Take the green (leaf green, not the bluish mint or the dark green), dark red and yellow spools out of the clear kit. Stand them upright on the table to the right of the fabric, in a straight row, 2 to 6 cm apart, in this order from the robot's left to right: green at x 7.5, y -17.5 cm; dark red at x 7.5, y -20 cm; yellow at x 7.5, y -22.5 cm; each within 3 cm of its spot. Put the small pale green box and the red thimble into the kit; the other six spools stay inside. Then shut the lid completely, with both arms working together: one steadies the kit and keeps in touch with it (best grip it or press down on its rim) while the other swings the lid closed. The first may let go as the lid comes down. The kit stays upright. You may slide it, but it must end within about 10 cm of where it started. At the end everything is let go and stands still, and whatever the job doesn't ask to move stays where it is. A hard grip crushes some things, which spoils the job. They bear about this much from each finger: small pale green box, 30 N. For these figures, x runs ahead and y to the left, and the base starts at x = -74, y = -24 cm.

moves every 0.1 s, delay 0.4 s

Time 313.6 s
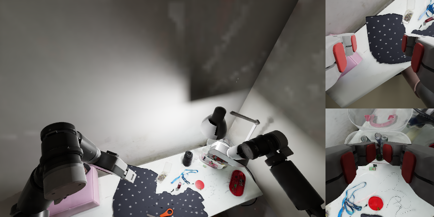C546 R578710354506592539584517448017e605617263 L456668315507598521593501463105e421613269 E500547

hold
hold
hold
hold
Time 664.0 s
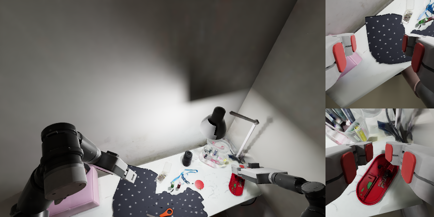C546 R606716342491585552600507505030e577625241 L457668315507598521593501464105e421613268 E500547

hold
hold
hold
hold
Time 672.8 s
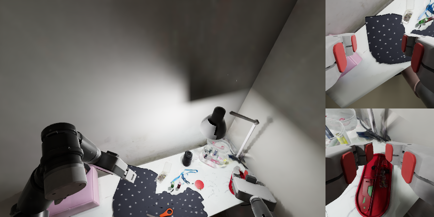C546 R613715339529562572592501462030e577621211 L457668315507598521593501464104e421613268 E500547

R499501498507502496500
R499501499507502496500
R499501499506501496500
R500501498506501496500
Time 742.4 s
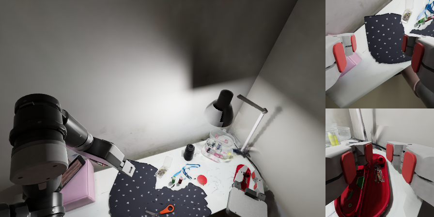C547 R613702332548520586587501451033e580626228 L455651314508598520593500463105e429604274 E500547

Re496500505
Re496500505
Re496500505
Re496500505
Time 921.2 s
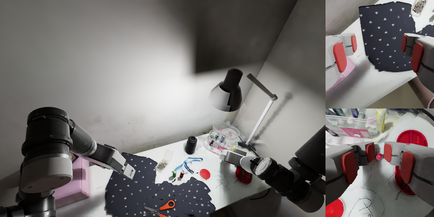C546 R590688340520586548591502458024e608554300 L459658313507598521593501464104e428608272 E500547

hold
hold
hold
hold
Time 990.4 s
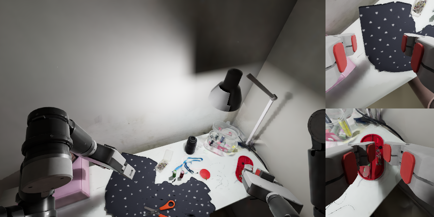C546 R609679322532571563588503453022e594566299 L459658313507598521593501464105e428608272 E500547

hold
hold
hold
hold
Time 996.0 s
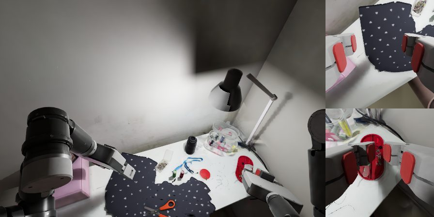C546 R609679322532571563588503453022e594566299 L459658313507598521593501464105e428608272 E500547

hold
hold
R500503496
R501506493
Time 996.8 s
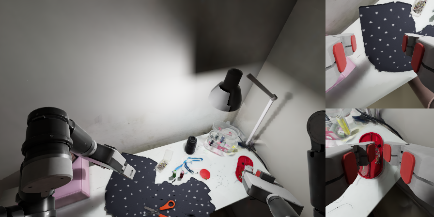C546 R609680321532572562588502452022e593568298 L459658313507598521593501464106e428608272 E500547

R500506496
R500505496
R500504498
R500505500
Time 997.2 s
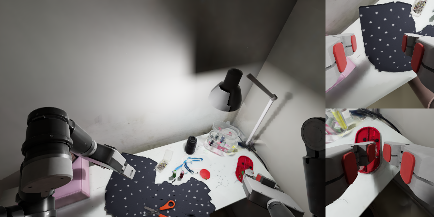C546 R609683318532572562588502452022e592572297 L459658313507598521593501464104e428608272 E500547

R500505500
R500503500
R500502501
R501501502
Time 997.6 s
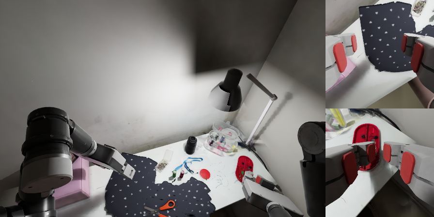C546 R609685317532572562588502452022e592575297 L459658313507598521593501464105e428608272 E500547

R502500503
R501500502
R500500502
R501500502
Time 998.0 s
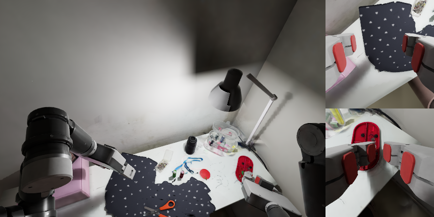C546 R609686317532572562588502452022e592575297 L459658313507598521593501464106e428608272 E500547

R501499502
R501499502
R501500502
R501500502
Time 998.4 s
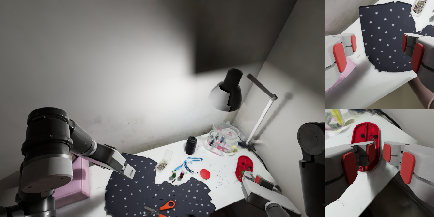C546 R610686318532572562588502452022e592575297 L459658313507598521593501464104e428608272 E500547

R501500502
R501500502
R501500502
R501499502
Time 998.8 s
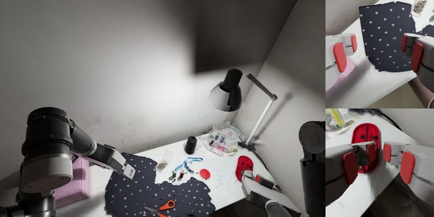C546 R610686319532572562588502452022e593574297 L459658313507598521593501464105e428608272 E500547

R501499502
R501500502
R501500502
hold
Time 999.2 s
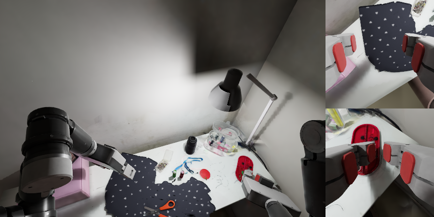C546 R610686319532572562588502452022e593573297 L459658313507598521593501464105e428608272 E500547

hold
hold
hold
hold
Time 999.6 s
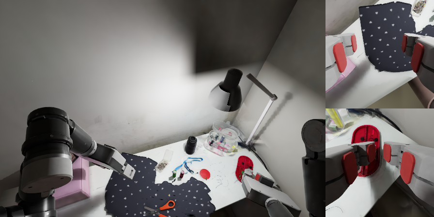C546 R611686320532572562588502452022e593573297 L459658313507598521593501464104e428608272 E500547

hold
hold
hold
hold
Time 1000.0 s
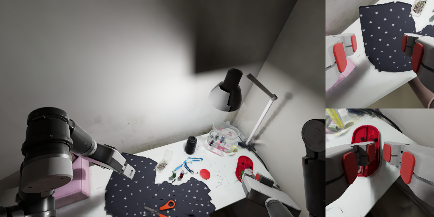C546 R611686320532572562588502452022e594573297 L459658313507598521593501464105e428608272 E500547

hold
hold
hold
hold
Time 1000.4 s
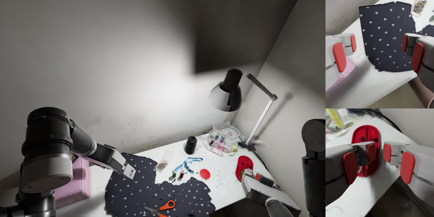C546 R611686320532572562588502452022e594573297 L459658313507598521593501464105e428608272 E500547

hold
hold
hold
hold
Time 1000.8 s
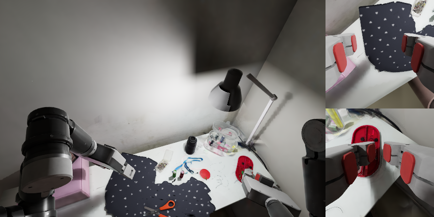C546 R611686320532572562588502452022e594573297 L459658313507598521593501464104e428608272 E500547

hold
hold
hold
hold
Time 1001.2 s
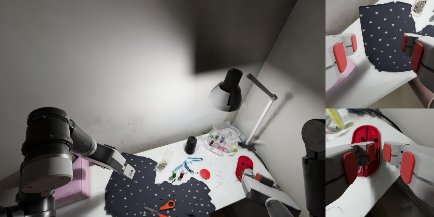C546 R611686320532572562588502452022e594573297 L459658313507598521593501464105e428608272 E500547

hold
hold
hold
hold
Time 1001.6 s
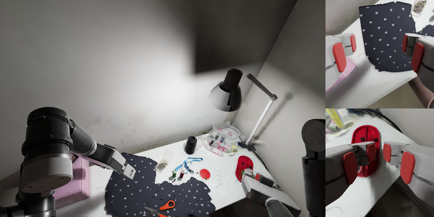C546 R611686320532572562588502452022e594573297 L459658313507598521593501464105e428608272 E500547

hold
hold
hold
hold
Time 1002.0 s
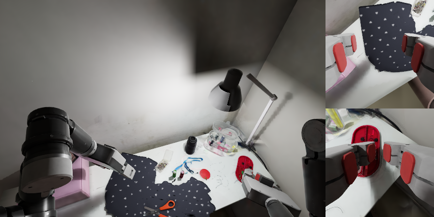C546 R611686320532572562588502452022e594573297 L459658313507598521593501464104e428608272 E500547

hold
hold
hold
hold
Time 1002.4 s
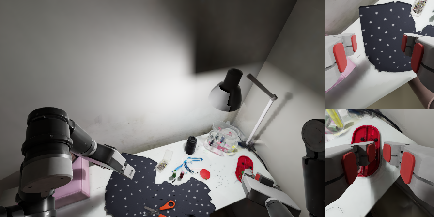C546 R611686320532572562588502452022e594573297 L459658313507598521593501464105e428608272 E500547

hold
hold
hold
hold
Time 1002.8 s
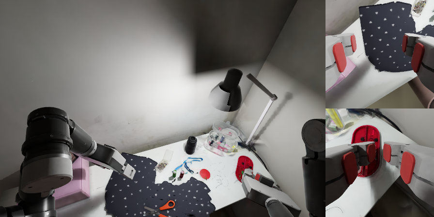C546 R611686320532572562588502452022e594573297 L459658313507598521593501464106e428608272 E500547

hold
hold
hold
hold
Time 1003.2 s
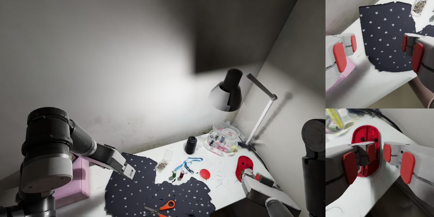C546 R611686320532572562588502452022e594573297 L459658313507598521593501464104e428608272 E500547

hold
hold
hold
hold
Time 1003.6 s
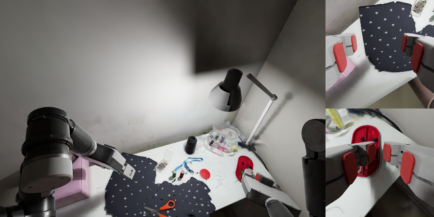C546 R611686320532572562588502452022e594573297 L459658313507598521593501464105e428608272 E500547

hold
hold
hold
hold
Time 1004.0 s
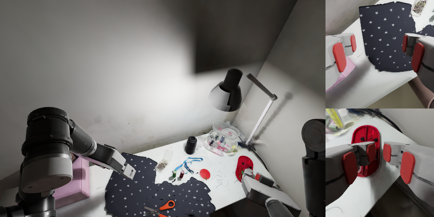C546 R611686320532572562588502452022e594573297 L459658313507598521593501464105e428608272 E500547

hold
hold
hold
hold
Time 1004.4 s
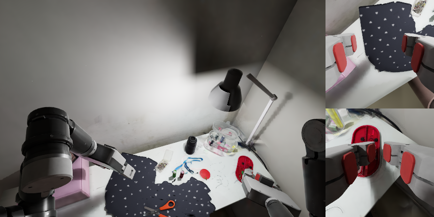C546 R611686320532572562588502452022e594573297 L459658313507598521593501464104e428608272 E500547

hold
hold
hold
hold
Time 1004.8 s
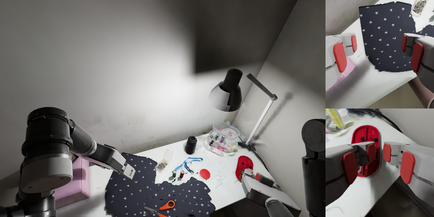C546 R611686320532572562588502452022e594573297 L459658313507598521593501464105e428608272 E500547

hold
hold
hold
hold
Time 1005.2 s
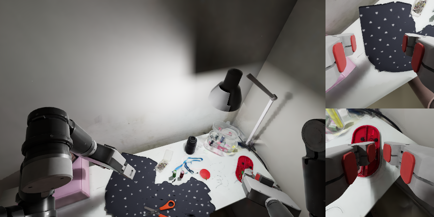C546 R611686320532572562588502452022e594573297 L459658313507598521593501464105e428608272 E500547

hold
hold
hold
hold
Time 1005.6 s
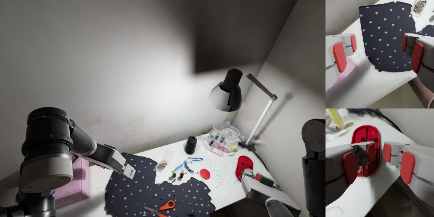C546 R611686320532572562588502452022e594573297 L459658313507598521593501464104e428608272 E500547

hold
hold
hold
hold
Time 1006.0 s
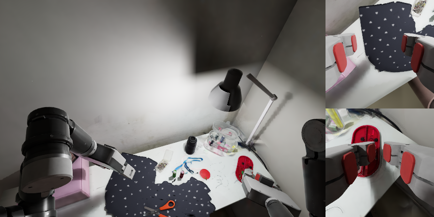C546 R611686320532572562588502452022e594573297 L459658313507598521593501464105e428608272 E500547

hold
hold
hold
hold
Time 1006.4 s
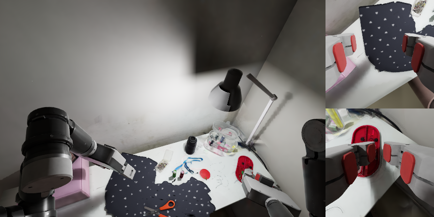C546 R611686320532572562588502452022e594573297 L459658313507598521593501464106e428608272 E500547

hold
hold
hold
hold
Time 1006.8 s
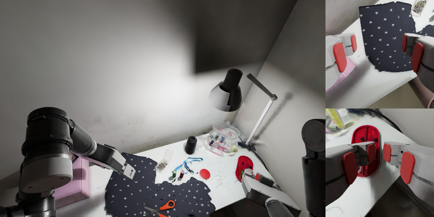C546 R611686320532572562588502452022e594573297 L459658313507598521593501464104e428608272 E500547

hold
hold
hold
hold
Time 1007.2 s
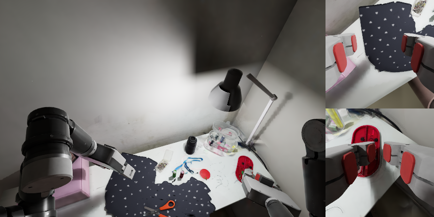C546 R611686320532572562588502452022e594573297 L459658313507598521593501464105e428608272 E500547

hold
hold
hold
hold
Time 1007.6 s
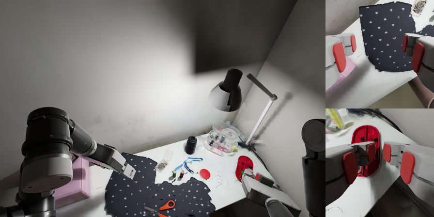C546 R611686320532572562588502452022e594573297 L459658313507598521593501464105e428608272 E500547

hold
hold
hold
hold
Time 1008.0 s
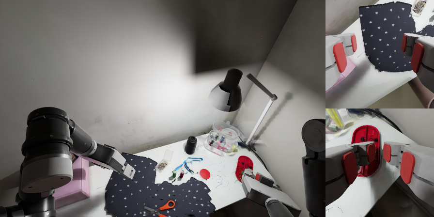C546 R611686320532572562588502452022e594573297 L459658313507598521593501464104e428608272 E500547

hold
hold
hold
hold
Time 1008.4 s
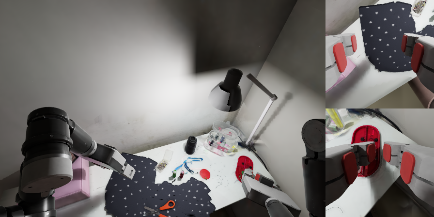C546 R611686320532572562588502452022e594573297 L459658313507598521593501464105e428608272 E500547

R499500498
R498500496
R497500494
R497500494
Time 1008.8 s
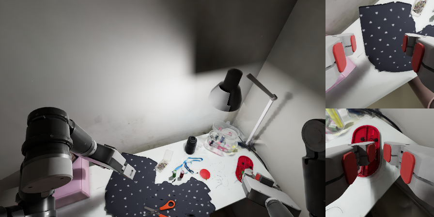C546 R611686320532572562588502452022e593573297 L459658313507598521593501464105e428608272 E500547

R498500496
R499501498
R500502500
R500502500
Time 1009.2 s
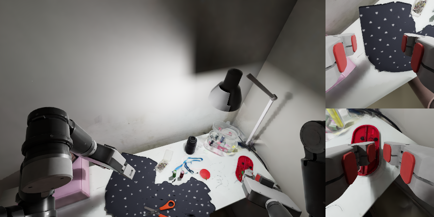C546 R610686319532571563588502453022e593574297 L459658313507598521593501464104e428608272 E500547

R500501500
R501501501
R502501503
R502500503
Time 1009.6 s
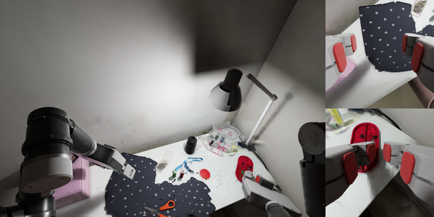C546 R610687318532571562588502453022e592575297 L459658313507598521593501464106e428608272 E500547

R502499503
R501499503
R501500502
R501500502
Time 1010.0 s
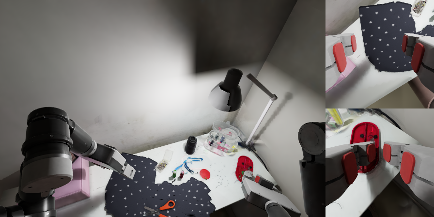C546 R610687318532572562588502452022e593575297 L459658313507598521593501464105e428608272 E500547

R501500502
R501500502
R501500502
R502499502
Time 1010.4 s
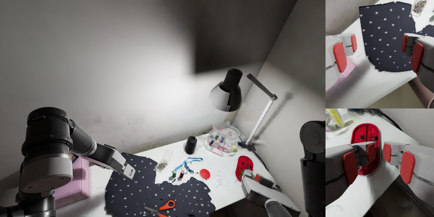C546 R610687319532572562588502452022e593574297 L459658313507598521593501464104e428608272 E500547

R502499502
R501500502
hold
R501500502
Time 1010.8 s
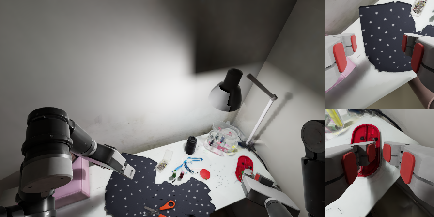C546 R611687320532572562588502452022e594573297 L459658313507598521593501464105e428608272 E500547

R501500502
R501500502
hold
hold
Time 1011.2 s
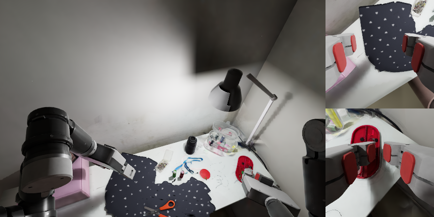C546 R611687321532572562588502452022e594573297 L459658313507598521593501464105e428608272 E500547

hold
hold
hold
hold
